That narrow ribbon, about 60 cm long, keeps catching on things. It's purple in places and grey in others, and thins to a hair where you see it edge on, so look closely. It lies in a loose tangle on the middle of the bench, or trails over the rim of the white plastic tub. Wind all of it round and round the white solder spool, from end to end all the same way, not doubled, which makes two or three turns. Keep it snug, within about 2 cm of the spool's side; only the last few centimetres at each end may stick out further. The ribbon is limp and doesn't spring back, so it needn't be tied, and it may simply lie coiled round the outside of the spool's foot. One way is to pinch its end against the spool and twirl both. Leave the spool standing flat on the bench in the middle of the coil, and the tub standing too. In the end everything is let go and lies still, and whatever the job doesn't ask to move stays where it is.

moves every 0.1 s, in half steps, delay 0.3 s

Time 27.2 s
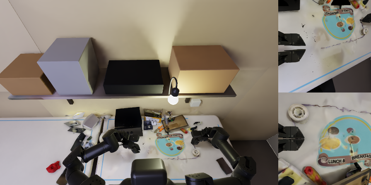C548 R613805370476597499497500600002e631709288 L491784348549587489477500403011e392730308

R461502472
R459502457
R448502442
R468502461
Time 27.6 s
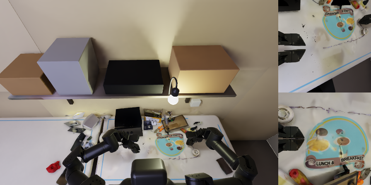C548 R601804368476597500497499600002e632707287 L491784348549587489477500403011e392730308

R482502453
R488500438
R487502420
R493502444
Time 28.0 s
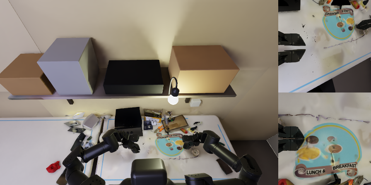C548 R593804360476597500496499600002e634701284 L491784348549587489477500403011e392730308

R508502445
R520502438
R527502422
R519502445e495446496
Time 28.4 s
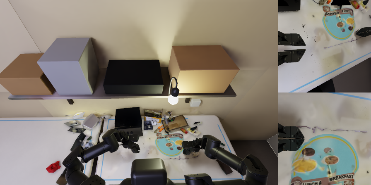C548 R590804348476597500496499600002e635691280 L491784348549587489477500403011e392730308

R531502454e492450498
R547502453
R564504443
R546504460
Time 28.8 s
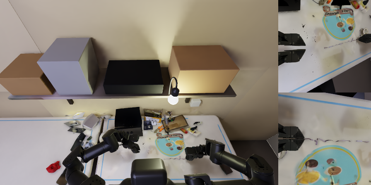C548 R594804337476597500496499600002e634680277 L491784348549587489477500403011e392730308

R552502475
R564500484
R586502481
R558502485
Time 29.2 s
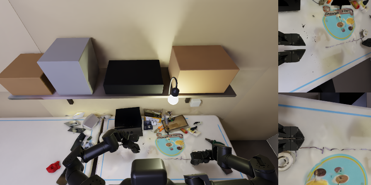C548 R602804329475597500496499600002e633672276 L491784348549587489477500403011e392730308

R557502502
R563500517
R580502523
R553502516
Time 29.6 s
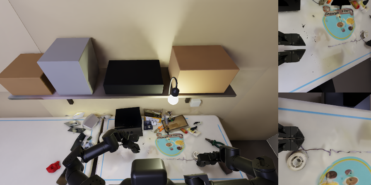C548 R614804326476597499496500600002e633671275 L491784348549587489477500403011e392730308

R545500530
R545500546
R555498560
R537498544
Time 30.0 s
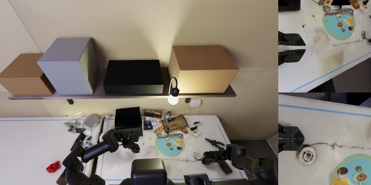C548 R625804330476597499496500600002e634675276 L491784348549587489477500403011e392730308

R521498553
R514498565
R514498584
R510496559
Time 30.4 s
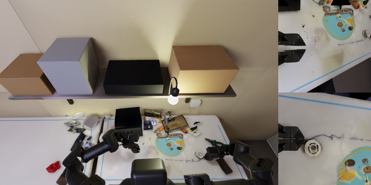C548 R633805338476597498496501600002e635684278 L491784348549587489477500403011e392730308

R493496557
R483496563
R470496580
R480496558
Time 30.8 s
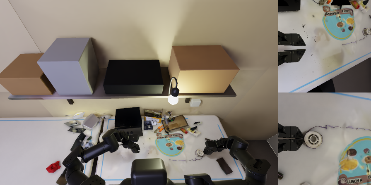C548 R635805349476597498496501600002e635695281 L491784348549587489477500403011e392730308

R470494547
R459496544
R439496554
R457496538
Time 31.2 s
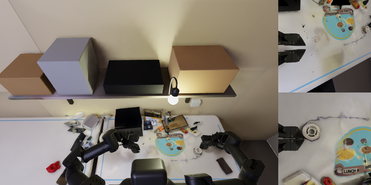C548 R630805360476597499496500600002e633704284 L491784348549587489477500403011e392730308

R453494527
R443496521
R423496523
R449498515
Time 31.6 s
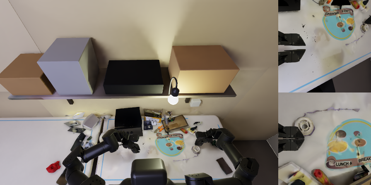C548 R621805368476597499497500600002e632709287 L491784348549587489477500403011e392730308

R451498503
R443498493
R426498487
R452500488
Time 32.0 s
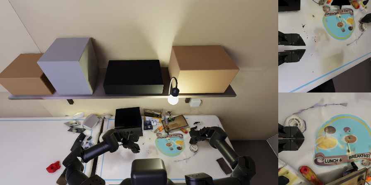C548 R609805371476597499497500600002e631710288 L491784348549587489477500403011e392730308

R457500476
R451502463
R440502451
R462502466
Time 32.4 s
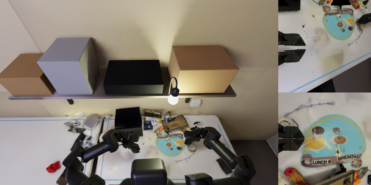C548 R598804369476597500497499600002e631710288 L491784348549587489477500403011e392730308

R473502458
R474502443
R470502427
R481502451
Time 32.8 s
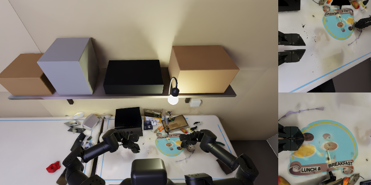C548 R588804362476597500496499600002e633706286 L491784348549587489477500403011e392730308

R497502446
R507502436
R512502420
R509502444
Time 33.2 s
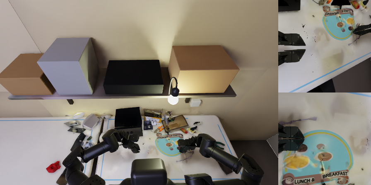C548 R583804352476597500496499600002e634698282 L491784348549587489477500403011e392730308

R524502449e496438498
R539502448e491424496
R556504433
R537504451
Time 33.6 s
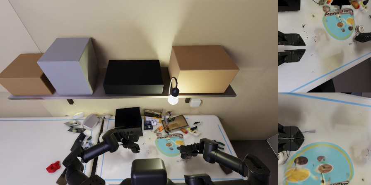C548 R584804340476597500497499600002e635687279 L491784348549587489477500403011e392730308

R547502466
R559500473
R583502471
R555502480
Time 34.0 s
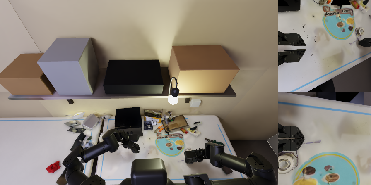C548 R591804331476597500496499600002e633675278 L491784348549587489477500403011e392730308

R557502495
R566500506
R585502511
R557502507
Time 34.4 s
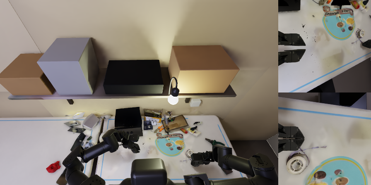C548 R602804327476597500496500600001e632670277 L491784348549587489477500403011e392730308

R549502521
R551502537
R564500551
R541500536
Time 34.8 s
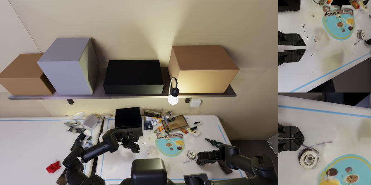C548 R614804329476597499496500600001e632672277 L491784348549587489477500403011e392730308

R529500546
R524500562
R529498578
R518496556
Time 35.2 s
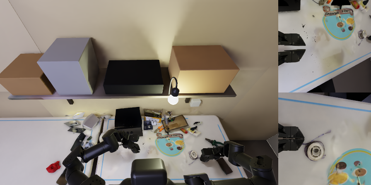C548 R623805335476597499497501600001e634678278 L491784348549587489477500403011e392730308

R503496558
R493498568
R486496580
R490494559
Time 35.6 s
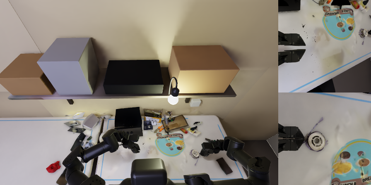C548 R627805346476597498496501600001e635688280 L491784348549587489477500403011e392730308

R485494546
R481496536
R476496535
R480496530
